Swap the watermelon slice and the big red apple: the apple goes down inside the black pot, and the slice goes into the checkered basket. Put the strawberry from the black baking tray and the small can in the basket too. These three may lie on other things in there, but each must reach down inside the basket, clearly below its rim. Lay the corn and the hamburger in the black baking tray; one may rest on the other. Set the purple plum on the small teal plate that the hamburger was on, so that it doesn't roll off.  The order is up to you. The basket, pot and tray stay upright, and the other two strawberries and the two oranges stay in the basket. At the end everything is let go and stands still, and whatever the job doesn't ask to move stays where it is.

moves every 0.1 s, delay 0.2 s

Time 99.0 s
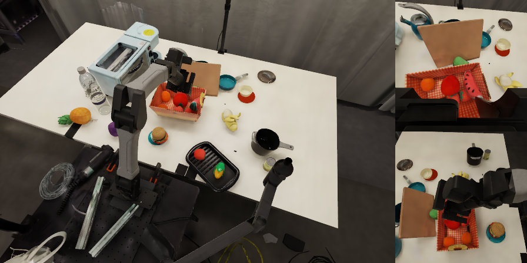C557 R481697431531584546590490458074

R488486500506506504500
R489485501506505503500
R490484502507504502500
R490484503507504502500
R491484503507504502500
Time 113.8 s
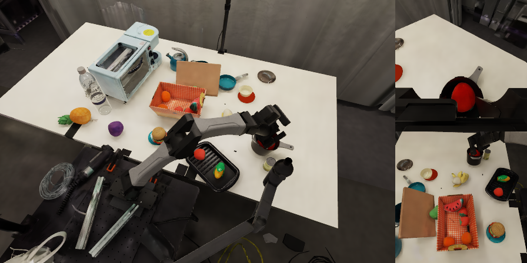C557 R578709372567569526536500407074

R501496500
R501497500
hold
hold
R498503499
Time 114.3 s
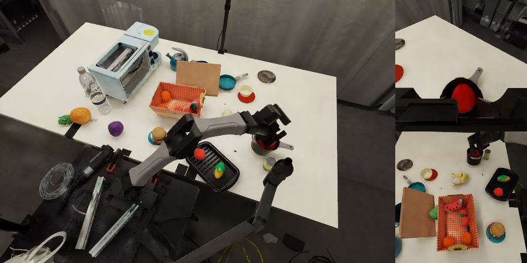C557 R579708372568569526537500407074

R498503499
R499502499
hold
hold
hold
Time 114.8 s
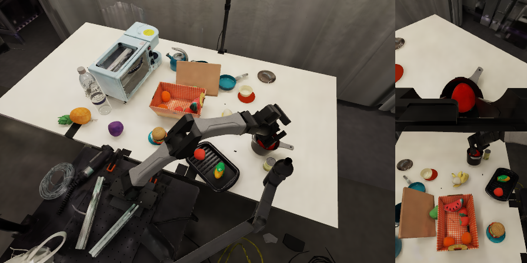C557 R578709372567569526537500407074

R500484500500500499495
R500468500500500500495
R499455500503501493491
R499447500506502486500
R488462498503509493500
R486464499501515498500
R480465501500521502500
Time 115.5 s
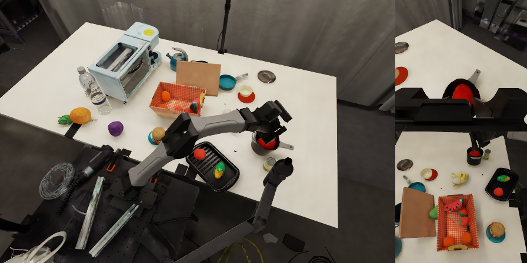C557 R577702371569568526536500407060

R467470501499524507500
R455477500499524509506
R448481496499523510506
R453481493500521507500
R453484490500520506500
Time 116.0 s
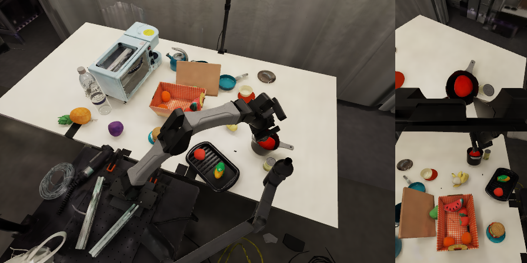C557 R570700371567573511517499402063

R452489491501519506500
R449494491501518507500
R460492494501514504500
R460491497502514504500
R458491497503516504500
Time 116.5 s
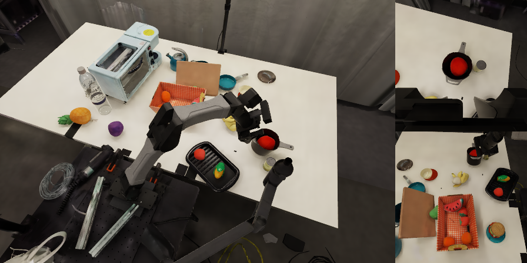C557 R551700369557582495494497400067

R457491496503517504500
R453492496503519506500
R452493497504521507500
R460492496503518505500
R457494495504519506500
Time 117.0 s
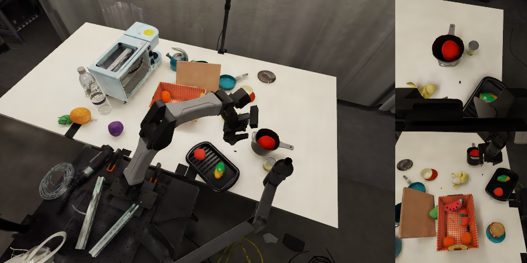C557 R538702369548587487479497402067

R455495495505520506500
R461494496505517505500
R458494499506518506500
R457495501508519506500
R460495501507517505500
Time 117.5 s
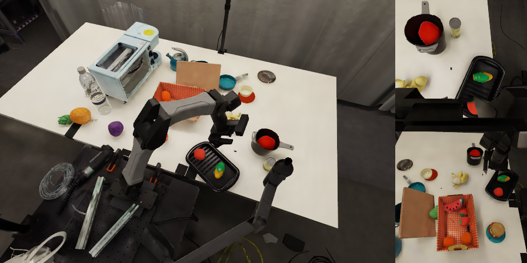C557 R522705367532592479457495410067

R462495502507516505500
R468494504508515503500
R470494503508514503500
R473494503507512502500
R479493504506509501500
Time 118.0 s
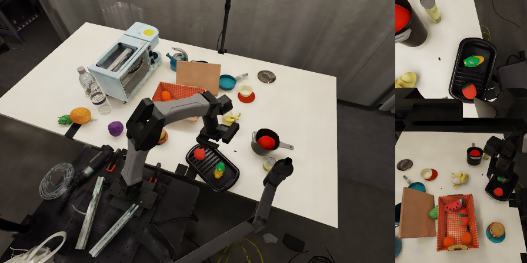C557 R509707366520596479441494419067

R482493505506507500500
R484492504506506499500
R485492504505506499500
R487492504505506499500
R488493505505505499500
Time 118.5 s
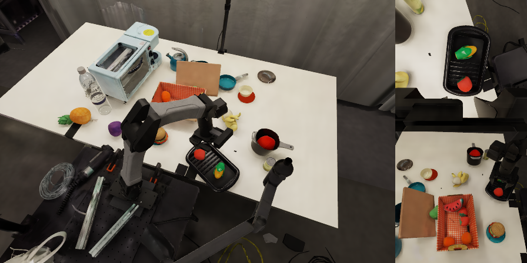C557 R503708366513597480434494425067

R486494503505505499500
R489493503504503498500
R493491504504502497500
R497491505504501496500
R497491505503501496500
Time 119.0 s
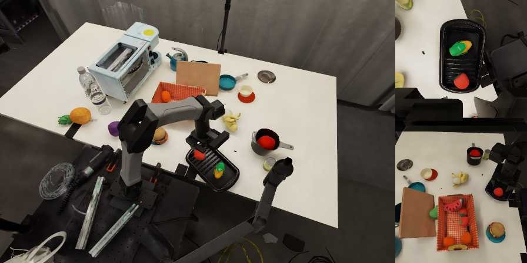C557 R499708365510598482429494429067

R497491504503501496500
R497491504503500497500
R499492504503500497500
R500496503
hold
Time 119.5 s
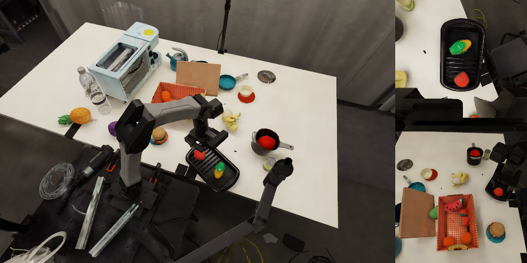C557 R498707366511598483429496430067

R499502500
hold
hold
hold
R502514495
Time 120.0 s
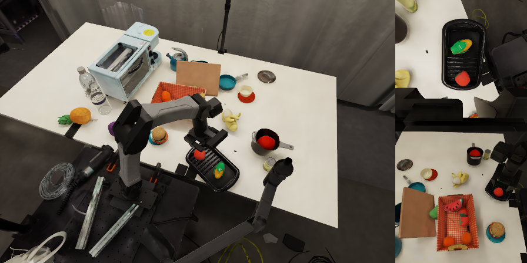C557 R498706367513598485429498430067

R504528490
R503526491
R507529491
R513532494
R512536494
R510537494
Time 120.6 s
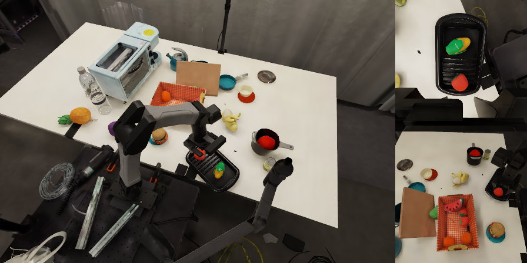C557 R497714364512598485428498430067

R509535495
R509533496
R508524497
R506516497
R504510498
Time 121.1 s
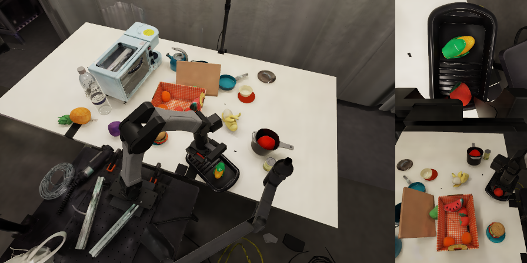C557 R499725362513598485428499430067

R502508497
R501508495498499502500
R500508495498499502500
R500507495498499502495
R500505497499499502495
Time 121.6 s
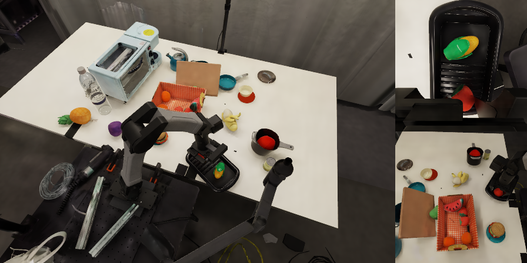C557 R501726363514598486429501430067

R500502498499499501490
R500500500500500500490
R500499501500500500495
R501499501500500500490
R501499501500500500490
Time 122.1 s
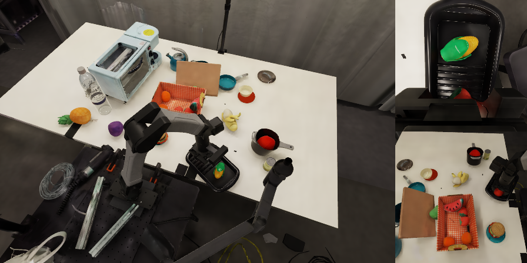C557 R500728362513598485429498429050

R501499501500500500490
R500499501500500500490
R501499501500500500495
R501499501500500500495
R500487501500500500495
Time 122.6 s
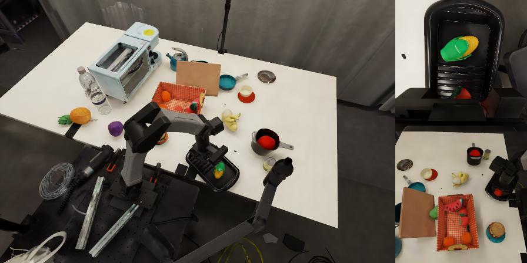C557 R500728362513598485429498429044

R501475501500500500505
R501457501499496498500
R501444501499491497500
R499442499499489496500
R498448497498488496500
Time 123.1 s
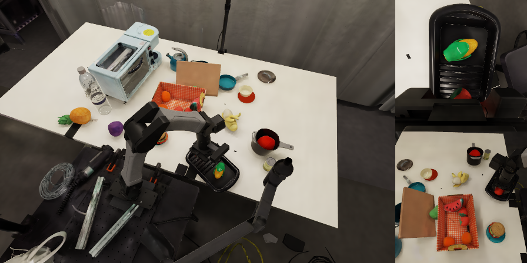C557 R501723362511598484430497428044

R495467496498491498500
R492483495497494500500
R493491495498496500500
R496492497498497499500
R498492499499498498500
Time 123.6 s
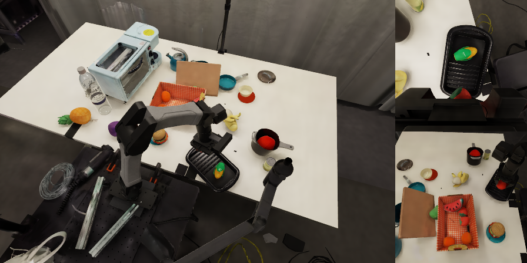C557 R502710362516598486437499422044

R499492499500499497500
R500492500500499497500
R501493500
R500497499
hold
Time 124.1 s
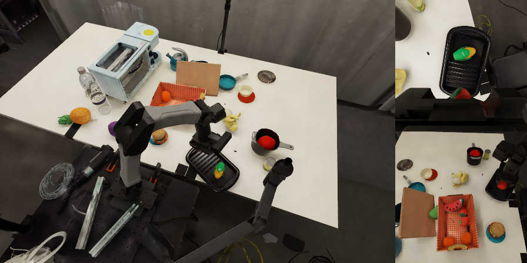C557 R501708362516597485439498421044

hold
hold
hold
hold
hold
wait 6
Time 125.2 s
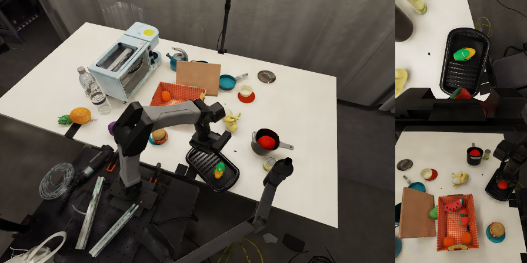C557 R501708361517597484439498421044

hold
R499488508504500496500
R497477514507500491500
R494470526506494489500
R494468536504488488500
R495477542500484490500
R496482544498482492500
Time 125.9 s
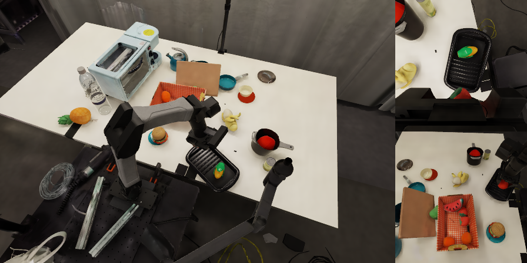C557 R498702366524596489443505418044

R499488532497486494500
R498496530495486496500
R496502531493486496500
R496502536493485496500
R493502541494485495500
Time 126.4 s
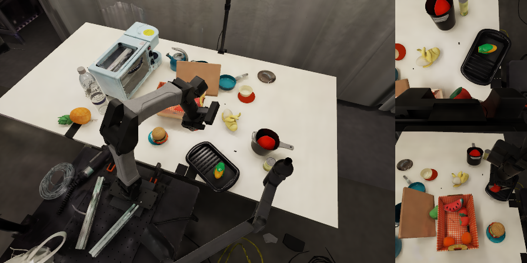C557 R495695382536593497464511407044

R493502542495486495500
R494503541495487495500
R497504531496490496500
R497506531496490496500
R496507534496490496500
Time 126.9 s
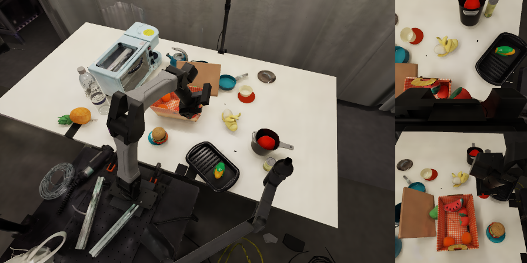C557 R490695398542591501484508402044

R495507542496488495500
R495508535497490496500
R493510534496488496500
R495511534496487495500
R496511541497486494500
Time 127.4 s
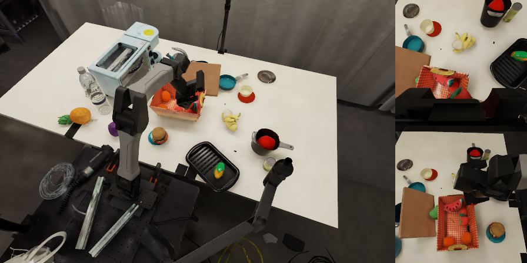C557 R486696413546588506500506400044

R495515544498483493500
R492517547498480492500
R496515537499483493500
R499517535500482492500
R501518534501479491500
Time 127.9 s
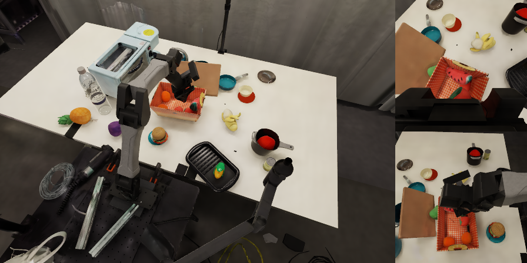C557 R482699427550586513521503402044

R502524532502476490500
R502534527501475490500
R500542522501476491500
R499536524503478492500
R501526527507481494500
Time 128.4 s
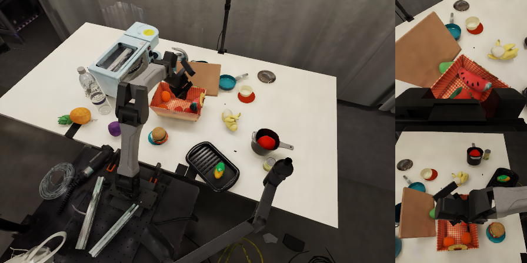C557 R481707435552581526546499411044

R502519526508486495500
R502517522507490497500
R501518517505494498500
R500516513503496499500
R499519509501497500500
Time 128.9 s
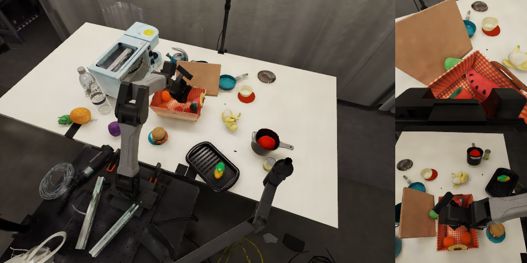C557 R481717439552577538562497421044

R499522506
R498527503
R498529501498498502500
R497530500498499502500
R498527501
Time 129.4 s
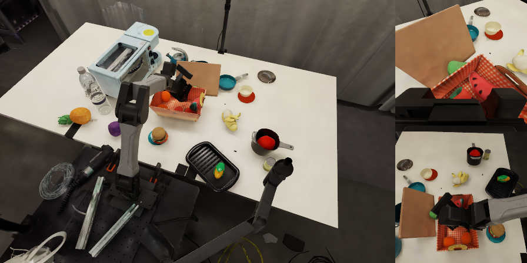C557 R481717441552574542563499422044

R498522502
R498519503
R498518502
R498518502
R498518501498499502522
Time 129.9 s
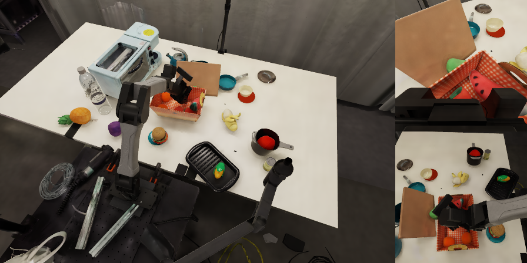C557 R481720441552575542563499423044

R498516500498499502522
R498510500499499501514
R500502501
R501498502
R500497501
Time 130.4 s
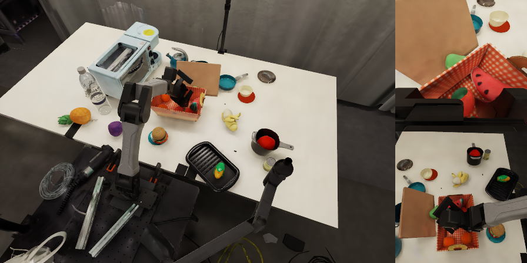C557 R481725441551576540564498423066

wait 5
R500498500
R500498500
R500498500
R500498500
R501497501
R501497501
R501497501
R501497501
R501497501
R500497501
R500483501499499501500
R500469500498497503500
R498448497496494505500
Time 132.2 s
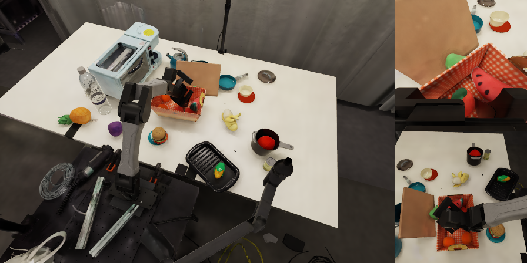C557 R481726441550576541564498423065

R496430494496492506500
R491422482494490507509
R489425470492489508509
R485447457489489509505
R481468450487489509500
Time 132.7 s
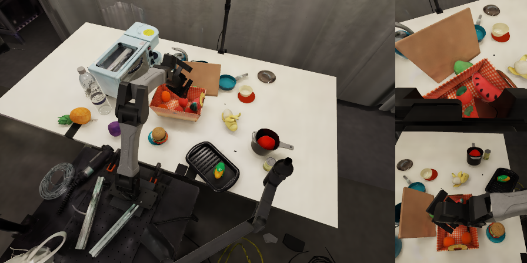C557 R478706442543579543571500430072

R479484447485490509500
R477496445486491508500
R477502445487492508500
R477504445488492507500
R479504450491493506500
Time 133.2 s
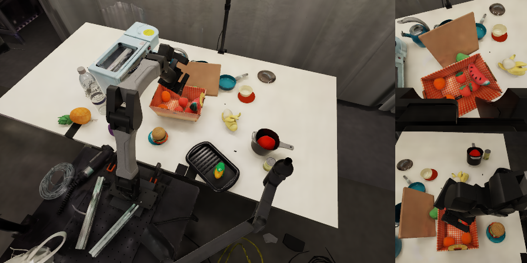C557 R471692427531586540579500439074

R480504453494494504500
R479506454495495504500
R479507457496496503500
R480507461497496503500
R480507463497495503500
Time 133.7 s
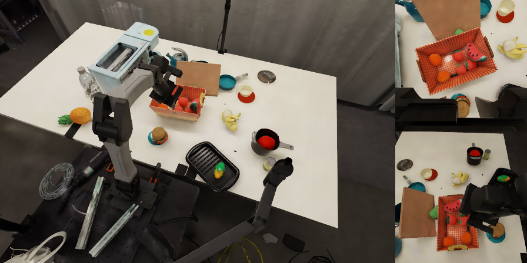C557 R463694407523592532584499445074

R486504477499497502500
R487505479499496502500
R488506479498496502500
R486509475497496502500
R487507477497496502500
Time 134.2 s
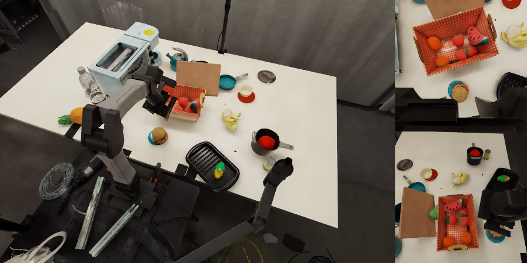C557 R456696394519593530586499449074

R489506481497497502500
R492506485498497502500
R493506487497498502500
R494507489497498502500
R494506491498498501500
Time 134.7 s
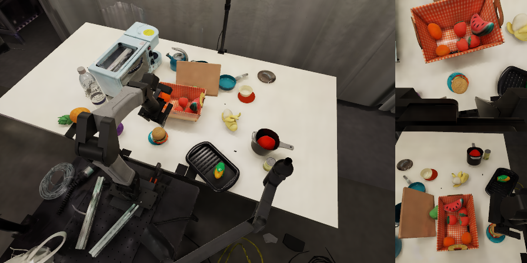C557 R452698387516595528588499453074

R494506490498498501500
R494505490498498501500
R496504492
R497503495
R498503497
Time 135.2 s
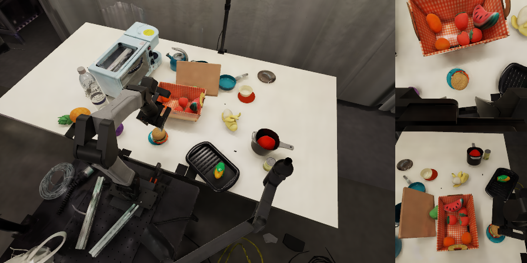C557 R450700383514595526589499455074

R498501499
R498501499
R498501499
R499501499
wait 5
R501512503
R502524507
R502536511
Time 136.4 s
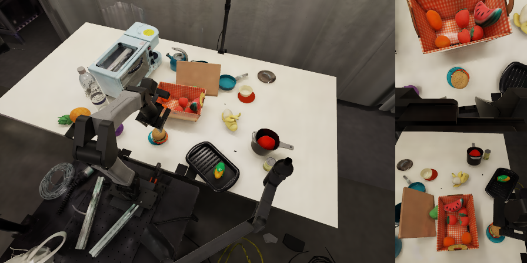C557 R449701382514596526589499455074

R503543515
R504543517
R504538517
R505531517
R505527517
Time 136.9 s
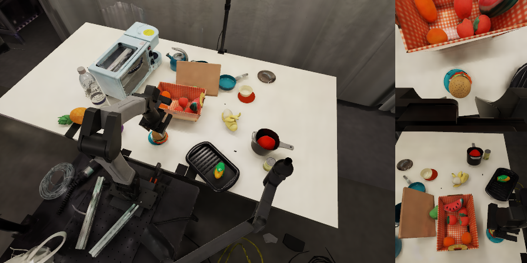C557 R450713383513596524589499455074

R504519513
R503512508
R502507504
R501506502
R501506500
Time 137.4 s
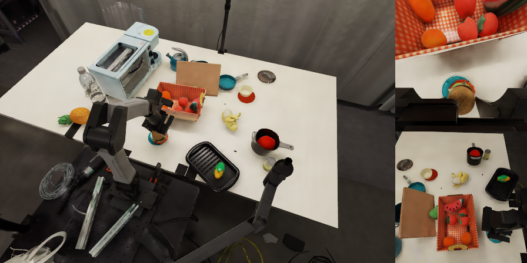C557 R451721388514595527590500455074

R501506499
R500506498
R500504499
R500501500499499500495
R501500500500500500495
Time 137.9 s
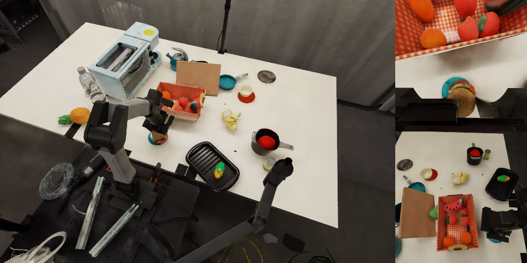C557 R451722388514596526590499456074

R500500501500500500490
R500500501500500500490
R500499501500500500495
R501500500500500500490
R501499500500500500495
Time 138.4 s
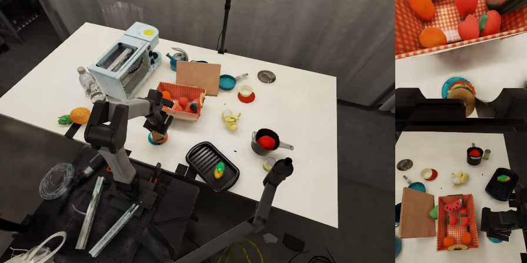C557 R451723388513596526590499456063

R500499501500500500495
R501490500500500500490
R501480500500500500495
R505466498500502500495
R510454497501503500495
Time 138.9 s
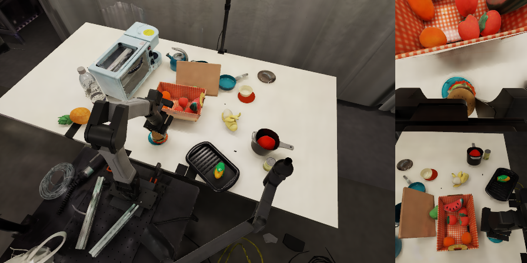C557 R451722388513596525590499456062

R513453495502504499505
R514458492502505499500
R508473491501503500500
R503484491
R501490494
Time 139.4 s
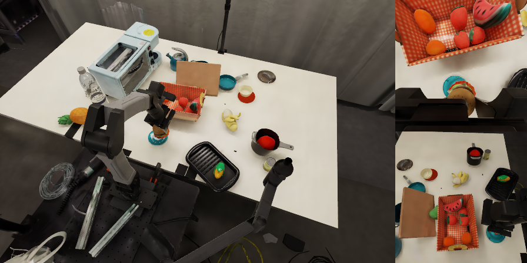C557 R454711388514596526588500453061

R501490498
R502489500
R502489500
R502489501
R502491502
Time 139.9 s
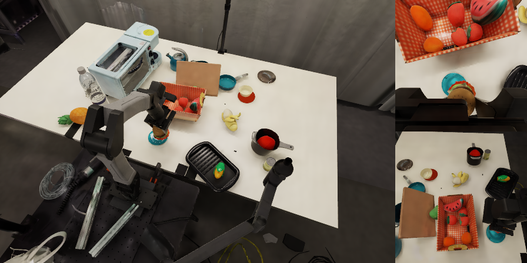C557 R454710386514596523588499452061

R501495503
hold
hold
hold
R513500492499505500500
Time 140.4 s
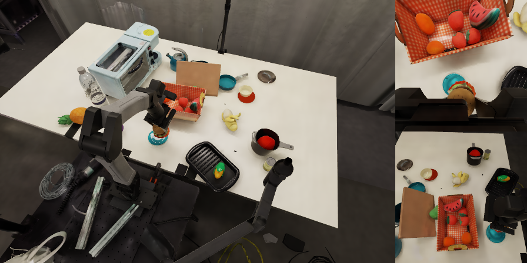C557 R455707386514596526588500452061

R526498485499510500500
R525498485499509500500
R528496483500510499500
R528495482500510499500
R533494479500512499500
R528496482499510500500
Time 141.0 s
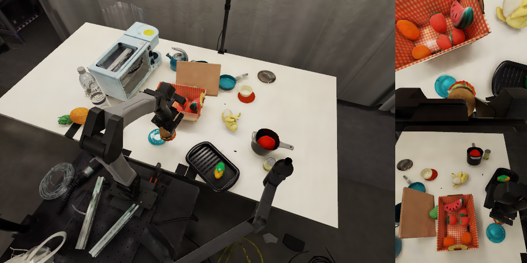C557 R464706381517596524581501442061

R528496482499510500500
R529495483500510500500
R535495480500512500500
R528497484499510500500
R528498484498509500500
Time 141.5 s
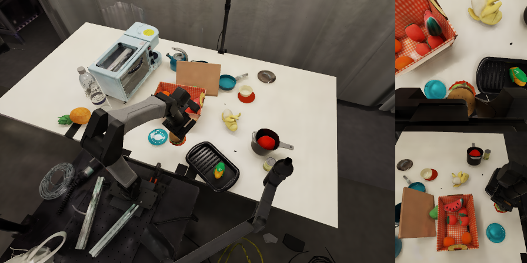C557 R477704373520596521570501428061

R529500483498509501500
R534501479498511501500
R528503482497510501500
R527505483497509502500
R528507483497509502500
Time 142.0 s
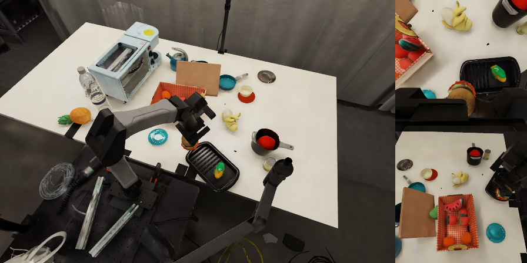C557 R491701366525595519556501417062

R534508479498511502500
R527507481498509502500
R525514484498510502500
R524522486498511502500
R518535491498508502500
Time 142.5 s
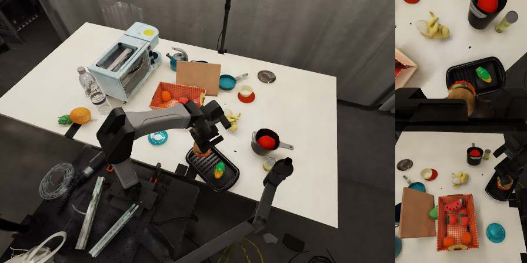C557 R503700358528595514543501410062

R513540495499506501500
R507538500499503500500
R502537501
R501534501
R501531501
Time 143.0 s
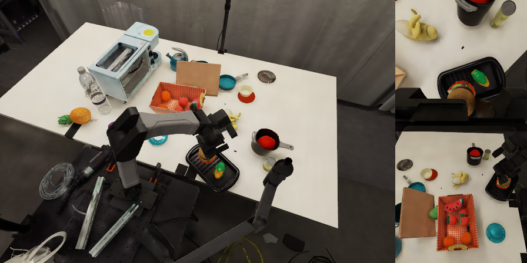C557 R508708355527596512538501407062

R500526501
R499524500
R498523500
R497524499
R496525499
